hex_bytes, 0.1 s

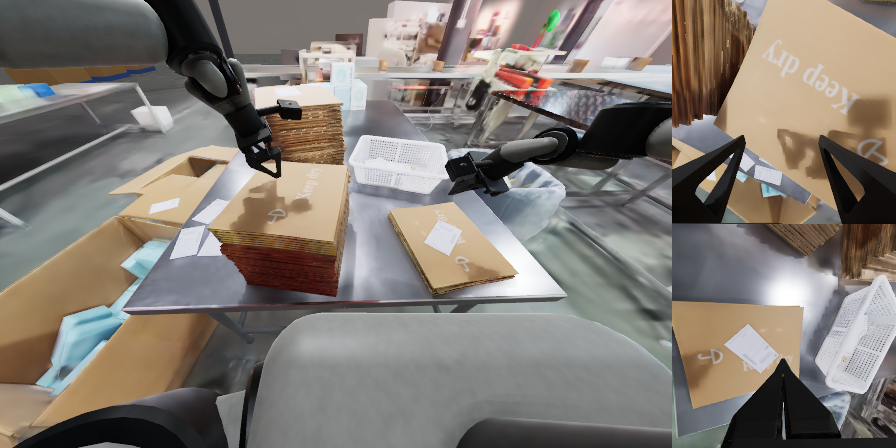R 302 291 392, -29 90 33, -19 -39 90, 0. L -155 224 422, 20 95 25, 41 16 -90, 88. Base. Camera 499, 0 72 69, 100 0 0

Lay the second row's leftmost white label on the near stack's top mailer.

8BB8277E68027EB83AFFF6C674E7E584E8116DB037800800800
